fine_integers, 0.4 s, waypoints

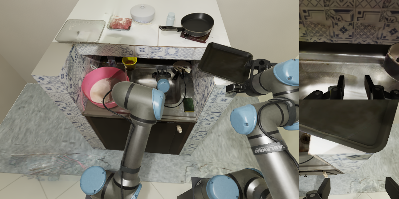R 378 -344 417, 47 -2 -88, -2 -100 2, 88. L 787 1 92, 87 3 -49, 5 -100 3, 36. Camera -106 32 1018, 57 3 -82, 7 -100 1
37814,-34391,41723,30283,-203,7488,8758,78708,55,9249,-27093,-963,-15817,3594

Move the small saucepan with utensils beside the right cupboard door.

37816,-34394,41726,30282,-204,7488,8760,89605,-9517,8643,-27865,1699,-16323,4589
